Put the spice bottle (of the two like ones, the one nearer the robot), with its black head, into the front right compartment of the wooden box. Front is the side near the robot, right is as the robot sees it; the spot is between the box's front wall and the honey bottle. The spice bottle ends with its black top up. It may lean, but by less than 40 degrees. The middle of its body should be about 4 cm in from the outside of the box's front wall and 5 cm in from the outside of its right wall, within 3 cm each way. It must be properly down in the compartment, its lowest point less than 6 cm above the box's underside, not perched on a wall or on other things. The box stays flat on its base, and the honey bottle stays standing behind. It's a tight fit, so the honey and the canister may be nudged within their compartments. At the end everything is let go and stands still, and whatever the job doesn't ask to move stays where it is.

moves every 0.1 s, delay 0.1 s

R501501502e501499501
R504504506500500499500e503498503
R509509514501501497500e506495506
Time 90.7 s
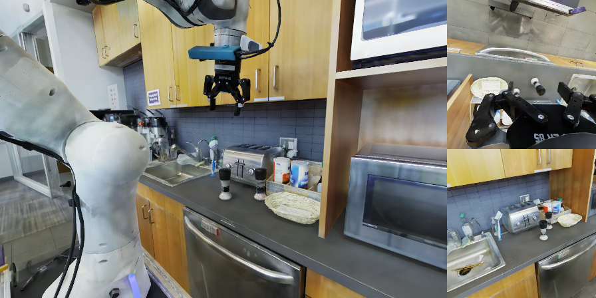C511 R497504404491598520419481556087e412446314

R514516524501501495500e511492510
R518523533501501494500e515489515
R520529541501501493500e520487520
R522534547501501491500e523485525
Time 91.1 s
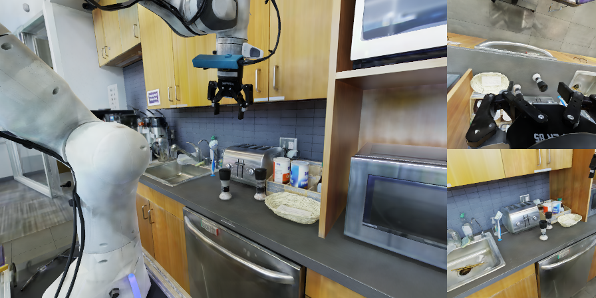C511 R501508410496597523419483556087e415444316

R522538551501501490500e525484529
R521542554502501489500e527484533
R518545556502500489500e528485536
R514547557503499488500e529486538
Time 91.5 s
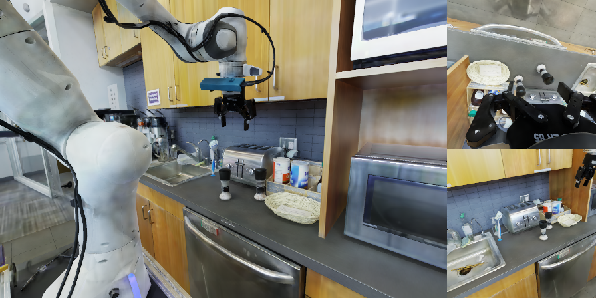C511 R507519426505596526417490555087e422440324

R510548557504499488500e529488541
R504548557505498488500e528490543
R498548555507497489500e527492544
R492547553507497490500e525494545
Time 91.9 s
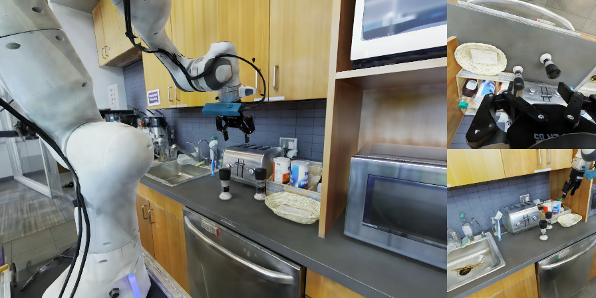C511 R510533443516593532415497553087e430437335

R487545549508496491500e524497545
R482543545508496492500e522499545
R478539540509495493500e520501543
R476536535509495494500e518503541
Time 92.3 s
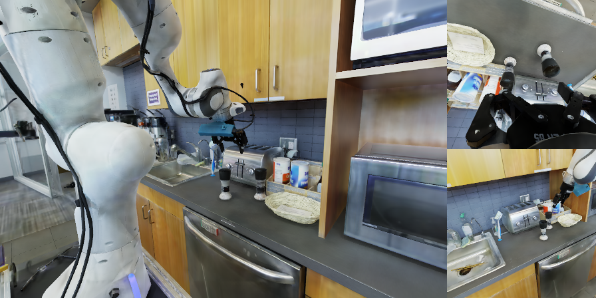C511 R505548459524588542413501549087e437436348

R474532530509495495500e515504538
R474527525508496496500e513505534
R475523520508496497500e511505530
R478518516507497498500e509505524
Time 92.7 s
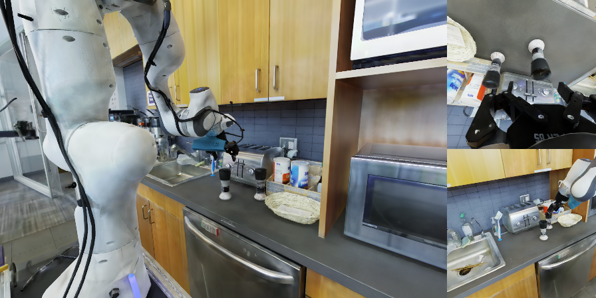C511 R498556466526583549410501544087e441436358

R484513511505498499500e507504519
R489508507504498499500e505503512
R493503505e502502507
R496500503
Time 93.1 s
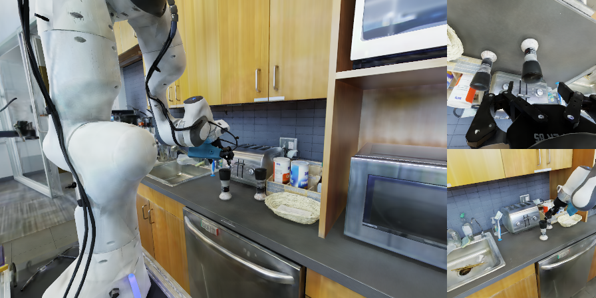C511 R493560469526580554409501542087e443438363

R497499502
R497499502
R497499502
R498500501
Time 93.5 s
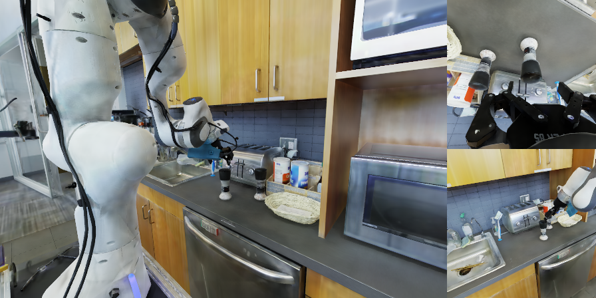C511 R493560470526580555409501542087e444438364

hold
hold
hold
hold
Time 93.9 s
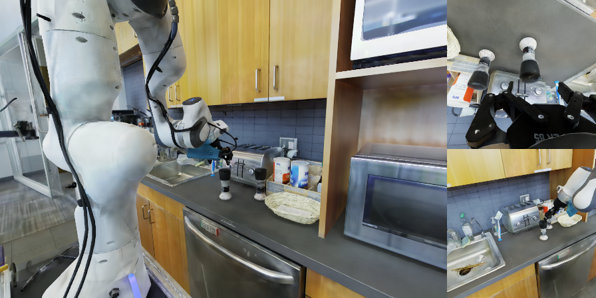C511 R493560470526579555409500542087e444438364

R504510507
R507519513
R509526519
R512528523
R513526524
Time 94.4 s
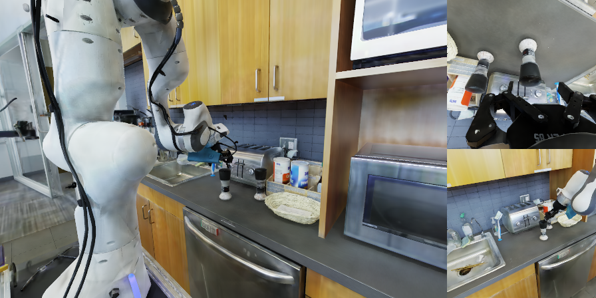C511 R493566472525579555409500542087e447440370

R512522523
R511516519
R510512516
R509509514
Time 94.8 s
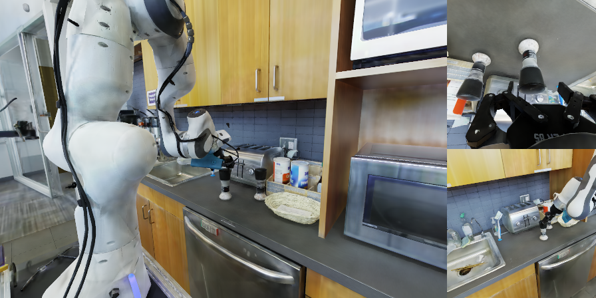C511 R495572476525580555409500541087e450443378

R508508513
R508507512
R508507512
R508507512
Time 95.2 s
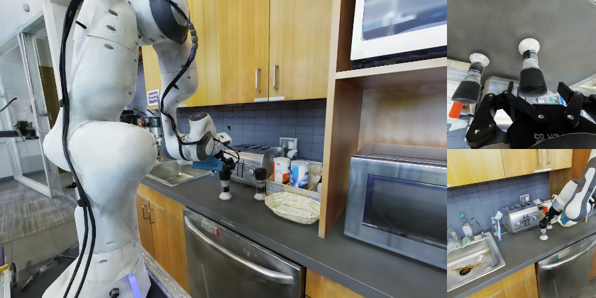C511 R496574478525580555409500541087e452445381

R507505510
R507503508
R506501507
R505500506
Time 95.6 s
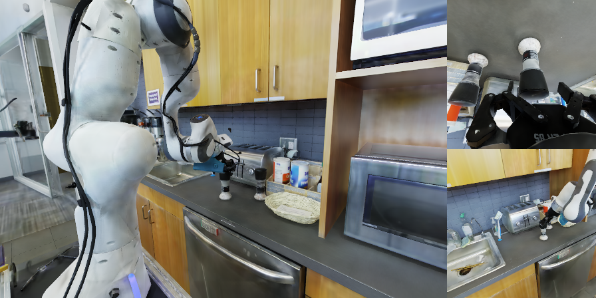C511 R496576479525580555409499541087e453446383

R505499505
R505499505
R505499504
R503500503
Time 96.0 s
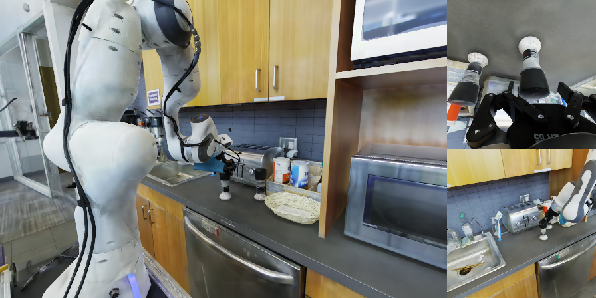C511 R497575480525579556409499542087e453446383

R502501501
hold
hold
hold
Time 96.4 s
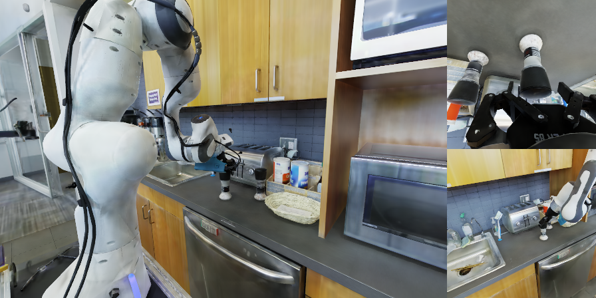C511 R498576481526579556409500542087e453447384

hold
hold
R500499499499501501460
R500499499499501501460
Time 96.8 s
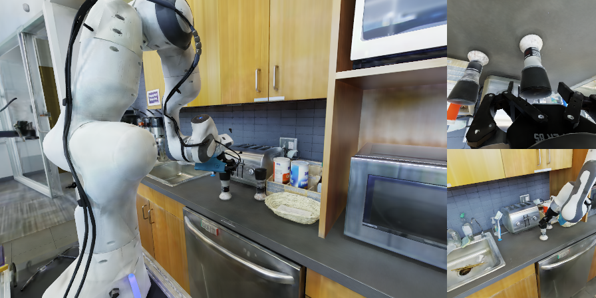C511 R498576481526579555409500542086e453447384

R499499499499500500460
R499499499500500500460
R500499499500500500460
R501499498500500500460
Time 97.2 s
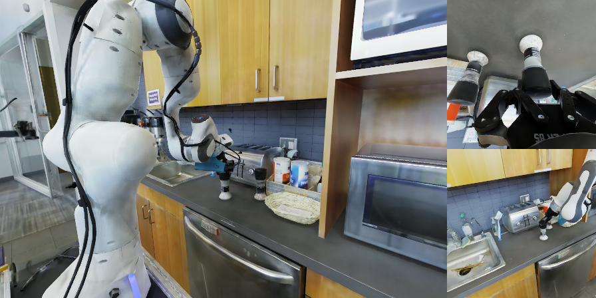C511 R497576481526579555409500542054e453447384

R501499498500500500460
R501499498500500500460
R501499498500500500460
hold
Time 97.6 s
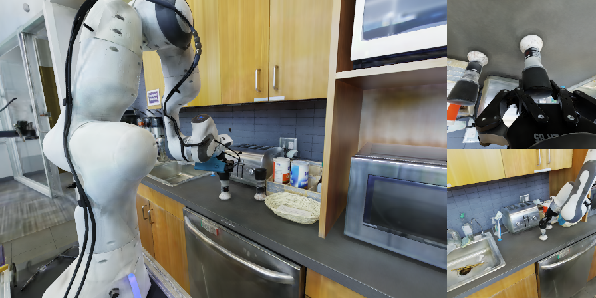C511 R498576481526579555409500542054e453446383

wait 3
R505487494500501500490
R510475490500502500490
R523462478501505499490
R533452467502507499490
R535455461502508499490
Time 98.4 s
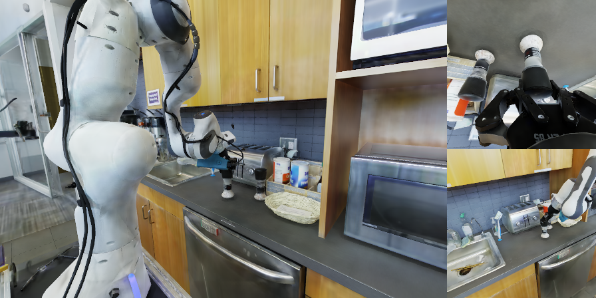C511 R504569477528580554411501545054e452444377

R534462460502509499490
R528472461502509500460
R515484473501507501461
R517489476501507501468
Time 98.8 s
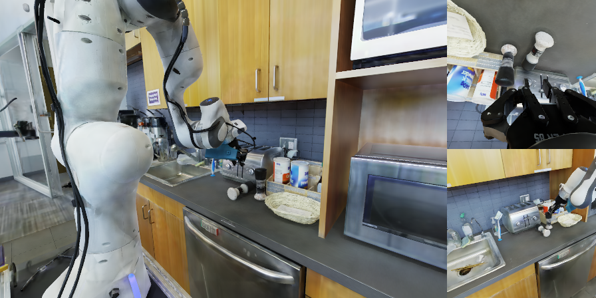C511 R516559466534578552415502552028e450439367

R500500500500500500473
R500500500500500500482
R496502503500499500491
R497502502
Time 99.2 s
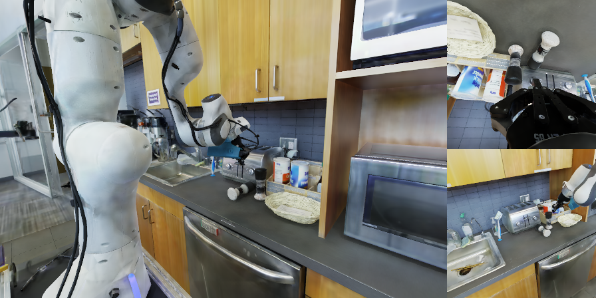C511 R518557463535578552416503554001e449438364

R497502502
R497508513497499503524
R497513524494498505524
R498520537491499507540
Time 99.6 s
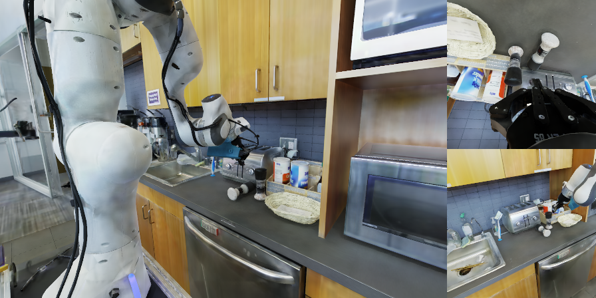C511 R517558463534579550415503553007e449439365

R502525547490500509540
R504529550490501509534
R505535552489503509538
R505540551488505508529
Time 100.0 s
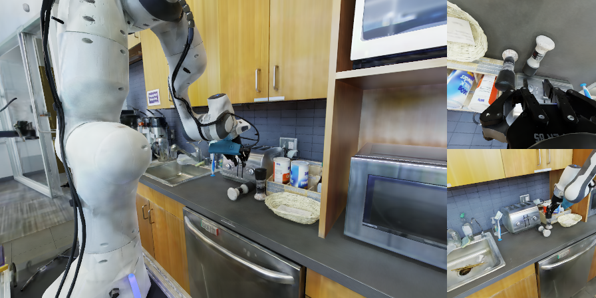C511 R516563472528587541414503552042e452441370

R504540549488505507520
R507542547487508505517
R509542543487510503508
R510538538489510502505
